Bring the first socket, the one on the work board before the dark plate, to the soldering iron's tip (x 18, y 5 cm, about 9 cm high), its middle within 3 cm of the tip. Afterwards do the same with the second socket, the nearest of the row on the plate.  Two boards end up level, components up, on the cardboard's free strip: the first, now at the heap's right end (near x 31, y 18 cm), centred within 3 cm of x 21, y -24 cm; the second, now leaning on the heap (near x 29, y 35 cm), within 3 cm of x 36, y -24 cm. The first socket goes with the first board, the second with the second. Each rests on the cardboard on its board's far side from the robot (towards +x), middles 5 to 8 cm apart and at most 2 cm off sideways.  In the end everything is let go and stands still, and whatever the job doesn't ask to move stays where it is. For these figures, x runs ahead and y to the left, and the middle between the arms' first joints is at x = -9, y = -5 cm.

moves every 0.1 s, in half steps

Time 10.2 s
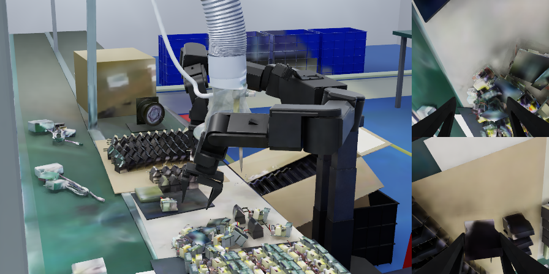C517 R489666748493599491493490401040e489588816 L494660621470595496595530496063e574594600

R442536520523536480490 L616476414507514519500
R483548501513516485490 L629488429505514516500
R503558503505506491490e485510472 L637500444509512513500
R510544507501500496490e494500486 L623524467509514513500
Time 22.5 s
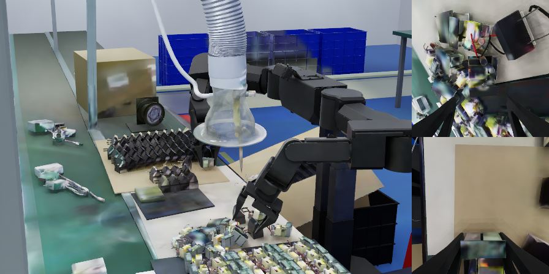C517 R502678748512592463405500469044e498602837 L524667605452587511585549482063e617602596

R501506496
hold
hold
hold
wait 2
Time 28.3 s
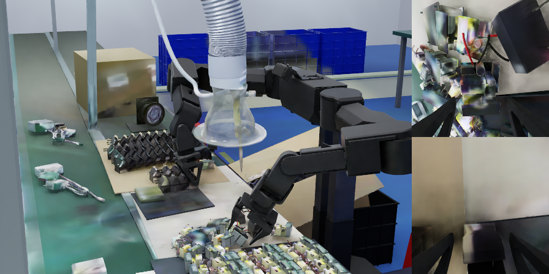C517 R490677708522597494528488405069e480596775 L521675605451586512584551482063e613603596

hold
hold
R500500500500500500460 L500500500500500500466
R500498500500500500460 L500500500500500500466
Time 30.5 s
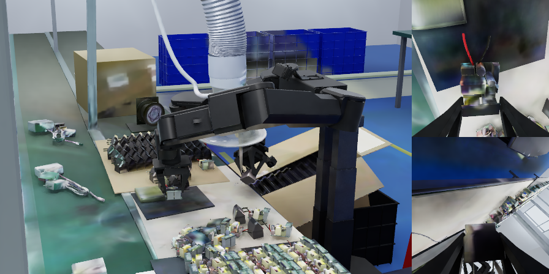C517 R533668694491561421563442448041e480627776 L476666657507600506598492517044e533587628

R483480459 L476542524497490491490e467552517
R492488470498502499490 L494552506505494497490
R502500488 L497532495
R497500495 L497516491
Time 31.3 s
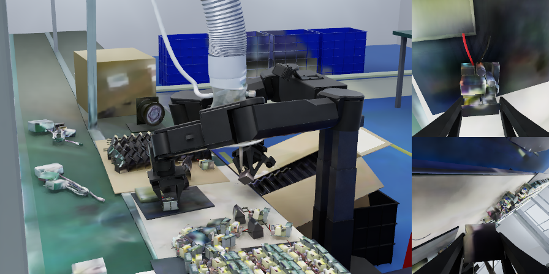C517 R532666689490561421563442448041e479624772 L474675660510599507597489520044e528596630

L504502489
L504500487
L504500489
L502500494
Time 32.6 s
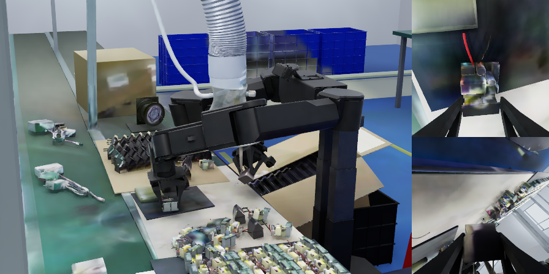C517 R532666691489560420562441448041e480624775 L474676659510599507597489521052e530596629

R491506596505518483490 L495470496499500502514
R473490609511534470490 L488438492499500504500
R421458593509550471490e508450643 L487412460496496507500
R392452586511558470490e517420648 L484394430496490511500
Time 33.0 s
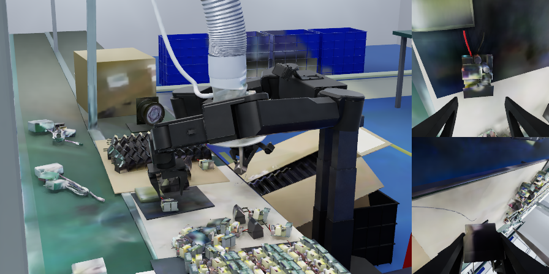C517 R526664710487570430532436430041e481623796 L474666656510599507597489521058e532591627

R358450573513560477490 L509412396498484512500
R351458563514560475490 L536432377497482510500
R353470555515558473490 L557448377498480508500
R350474552514556475490 L561450391500480508500
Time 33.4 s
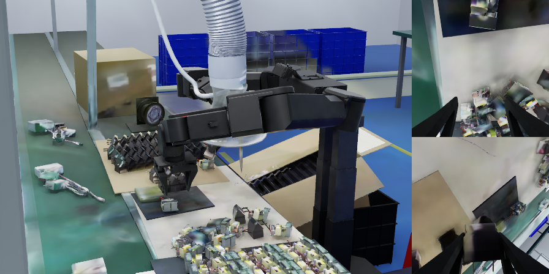C517 R501657722479581445491443418041e486608817 L481655632503600508594494535058e547585616

R347482553515556473490 L545460430505472512500
R345484555515558473490 L528470456506460514500
R348494552518558470490 L507486498507466511500
R349498548518556470490 L489494524506476508500e518506489
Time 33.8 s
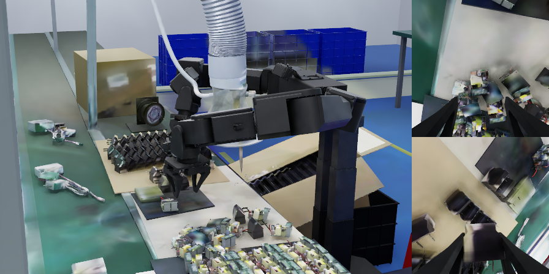C517 R475655730482591462452458423041e488600820 L485652623493599510580500559058e560584608

R353514543518558468490 L488494526503492503500e501506496
R363526537519560464490 L495492524
R397560523521554460490 L499498510
R420582515521550460490 L498498508
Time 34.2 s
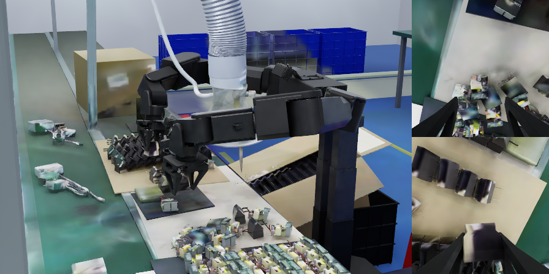C517 R454661735497597478419485444041e485596810 L484652625491599511579500561058e560585608

R458588506516534467490 L498498508
R480588502511522476490 L498498508
R499568502505510485490 L498498506
R499552502502504494490 L498498506
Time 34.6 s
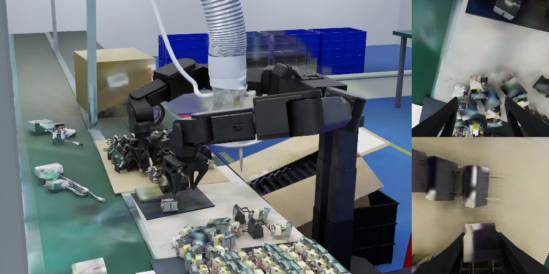C517 R450675735508598483411500455041e481601801 L484652625491599512579500561058e560585608

R498526499499500502490 L499498504
R497514497 L499498504
R499504497 L499498504
R500506500 L499498504
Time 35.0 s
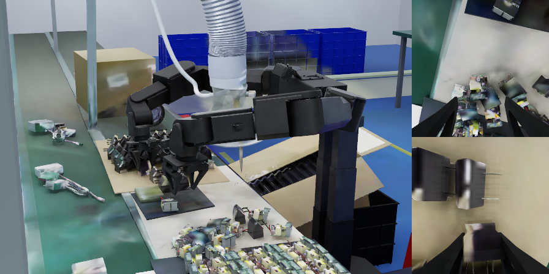C517 R449677735507598482410499456041e481603801 L485652626492599512579500561058e560585608

R504508499
R504506499
R504508499
R504506499
R504506499
hold
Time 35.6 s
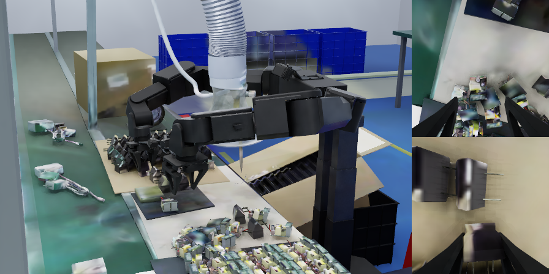C517 R449677735508598483411499455040e481603800 L484652626492599512580499560058e560585608

hold
hold
R500502500502498501519
R500502500502500501519
R503500499500500500515
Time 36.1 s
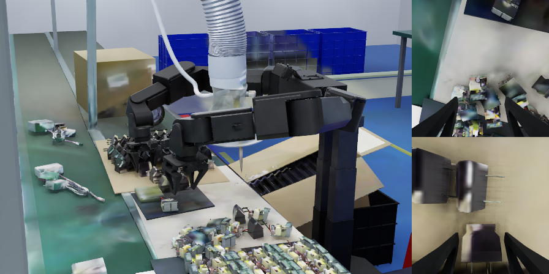C517 R449677735507598483411499455057e481603800 L484652626492599512580499560058e560585608

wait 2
R499500504
hold
R498468506501500503500
R498434508
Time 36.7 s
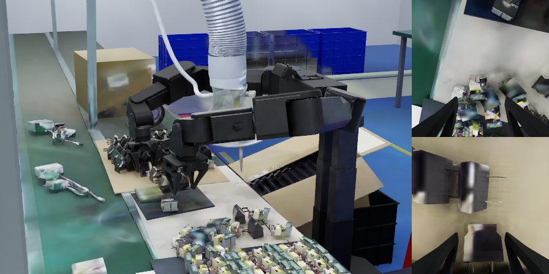C517 R450676735508598484411500455058e481601799 L484652626492599512580499560058e560585608

R511406470499498502500
R519396439496500499500
R542422398495502494500
R558444365496502492500
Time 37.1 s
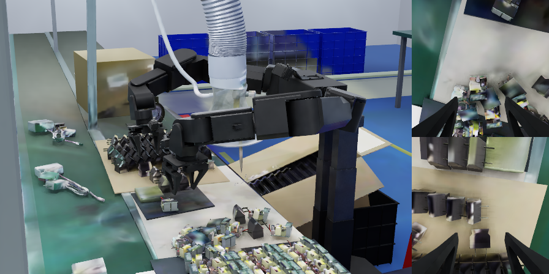C517 R455659721512597479409503460058e482591793 L484652626492599512580499560058e560585608

R565478357494502494507
R559500355489508496507
R552510357487510496507
R550516352489512496500
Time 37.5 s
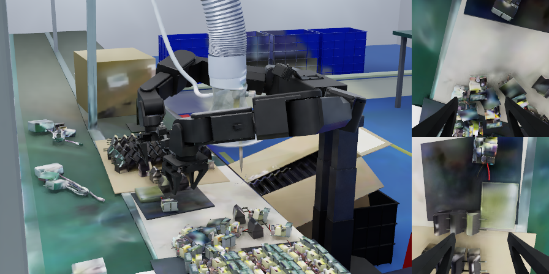C517 R464658693511595472405502468066e482591775 L484652626492599512580499560058e560585608

R546522351489514496500
R541522354488514498500e508544398
R531528378490514499500e510546413
R526532395492512500500
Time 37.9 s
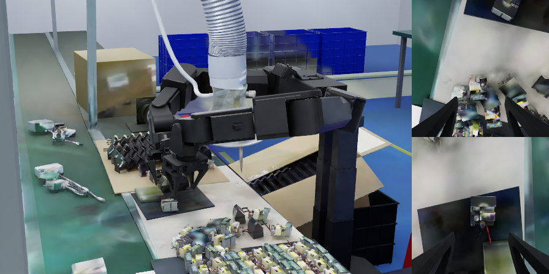C517 R473664667510593464403501477067e483598757 L484652626492599512580499560058e560585608

R509534438496508501500
R498536466497504503500
R488524492
R490510499
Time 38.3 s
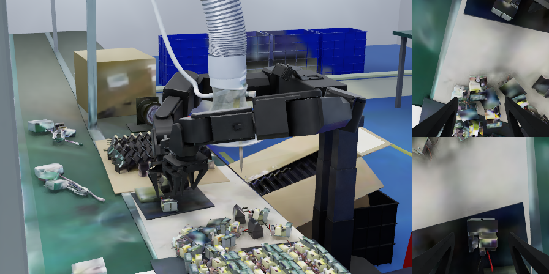C517 R474670661508592462402500479067e484602751 L484652626492599512580499560058e560585608

R495498496
R497498495
R497498497
R499498496
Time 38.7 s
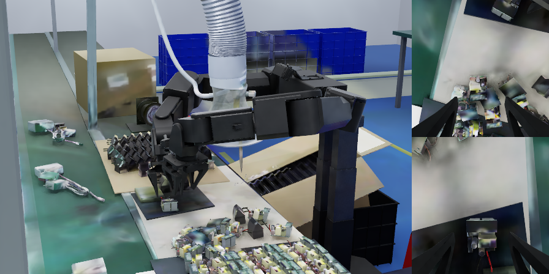C517 R473670661508592462402500480067e484602751 L484652626492599512580499560058e560585608

hold
hold
hold
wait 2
R501504498503502499500
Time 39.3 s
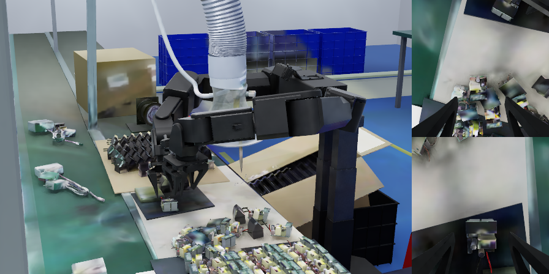C517 R473670660508592462402500480067e484603750 L484652626492599512580499560058e560585608

R504508495507504498500
R504520493505502497500
R507530490
R503540497
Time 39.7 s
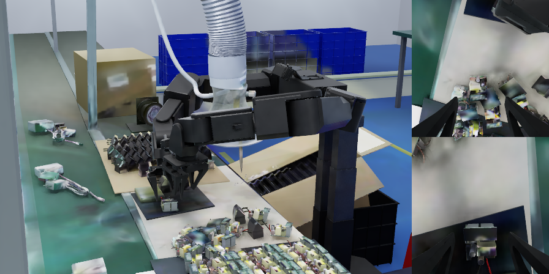C517 R473673659507593464402500481067e485604748 L484652626492599512580499560058e560585608

R503540499
R503528497
R504518495
R504512499
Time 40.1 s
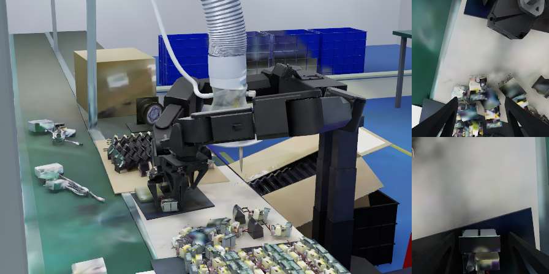C517 R473677658507593465402501481067e485607746 L484652626492599512580499560058e560585608

R504508501e497514503
R504506501
R506504500
hold
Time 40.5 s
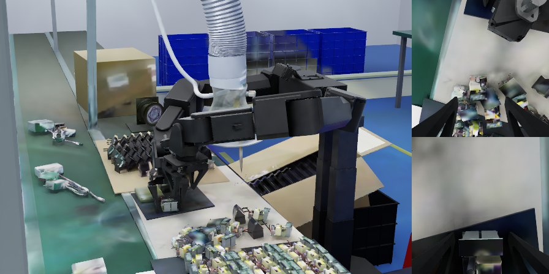C517 R474679658507593465402500481067e485608746 L484652626492599512580499560058e560585608

hold
hold
hold
hold
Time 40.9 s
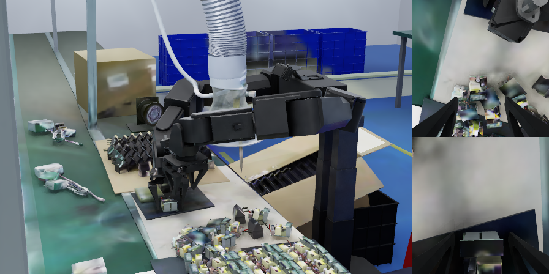C517 R474678658508593465402501481067e485608746 L484652626492599512580499560058e560585608

hold
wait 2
R497500501500500500462
R497500501500500500462
R497500501500502500476
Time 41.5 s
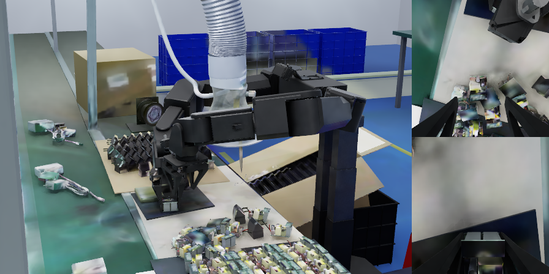C517 R474678658508593465402501481044e485608747 L484652626492599512580499560058e560585608

R500500500500500500486
R499500502500500500486
R498500499500500500486
R493462508497500501490
R491426516
R486406559495494503490
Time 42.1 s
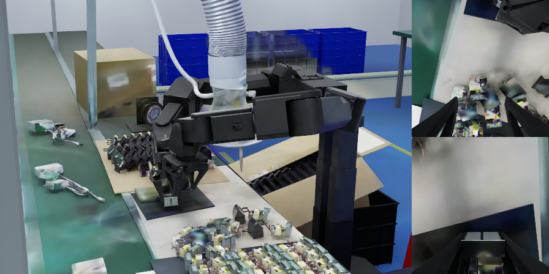C517 R474672661509593465402502480044e484605752 L484652626492599512580499560058e560585608

R480400592492490506490
R485418629494488505490
R492428640499486504490
R504432637499484504490e498468644
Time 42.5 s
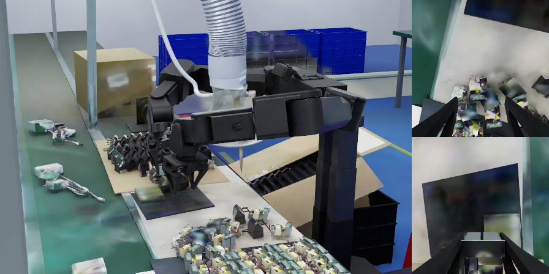C517 R470658686509593463404499473044e481596777 L484652626492599512580499560058e560585608

R505434633497486503490e507476640
R505448640497490503490
R500454644498492506490
R505466646499490504490
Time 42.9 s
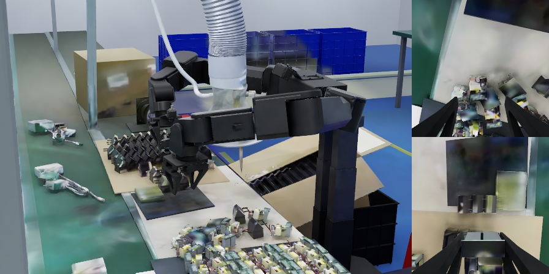C517 R469650714511593464406497466044e484593804 L484652626492599512580499560058e560585608

R503478647501492503490
R504508644502494501490
R503528639503494499490
R496578574503494497490
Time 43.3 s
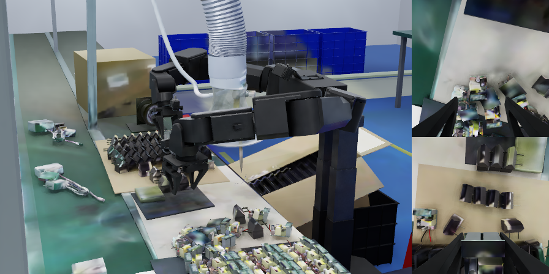C517 R469651742511593465408496461044e491595824 L484652626492599512580499560058e560585608

R487616509500498494490
R497612455499496489490e464580455
R495578440497498495490e466564448
R493550454
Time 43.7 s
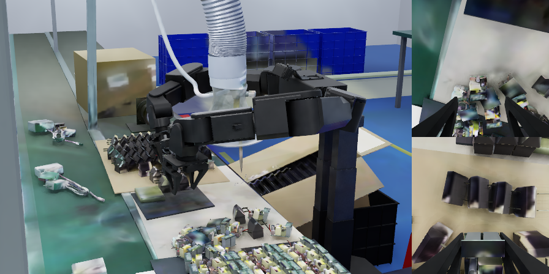C517 R468672738516592464408500460044e488608821 L484652626492599512580499560058e560585608

R496542480
R495536494
R500532494
R500514492
